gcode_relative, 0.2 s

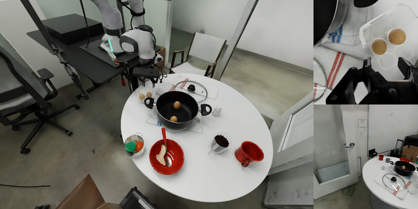R 357 -92 112, -1 1 -100, -89 -46 0, 53. Camera 775 -556 631, -40 53 -75, 79 61 1

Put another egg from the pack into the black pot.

G91 G1 X0.2 Y-0.3 Z-5.7 A0.0 B0.0 C0.0 S53.1
